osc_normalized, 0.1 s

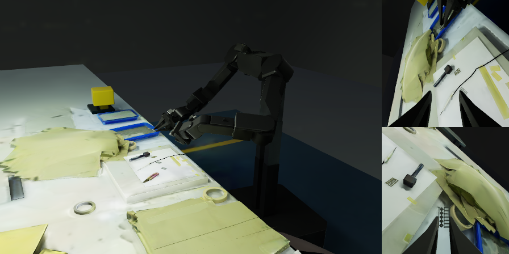R 530 -127 129, 91 28 -31, 41 -74 52, 14. L 514 132 181, 31 -84 -44, -68 13 -72, 37. Camera 1006 1677 819, -33 -88 -34, -94 35 0

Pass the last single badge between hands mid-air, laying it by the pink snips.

[-0.026, 0.068, 0.013, -0.052, -0.048, 0.095, 0.84, 0.008, -0.053, 0.013, 0.028, -0.033, -0.062, 0.27]
